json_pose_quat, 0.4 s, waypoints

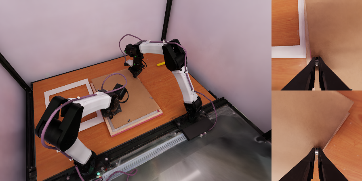R 431 -151 58, 7 8 -99, 43 -90 -4, 7. L 225 113 64, 42 5 -91, -4 -100 -8, 7. Camera -250 178 782, 59 -29 -76, -44 -90 0
{"right": {"position": [0.431, -0.151, 0.058], "rotation": [0.032, -0.975, -0.217, -0.044], "gripper": 0.007}, "left": {"position": [0.225, 0.113, 0.064], "rotation": [0.034, -0.976, 0.030, -0.213], "gripper": 0.007}}

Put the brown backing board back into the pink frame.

{"right": {"position": [0.426, -0.143, 0.053], "rotation": [0.030, -0.978, -0.204, -0.028], "gripper": 0.000}, "left": {"position": [0.231, 0.129, 0.057], "rotation": [0.035, -0.972, 0.031, -0.229], "gripper": 0.000}}
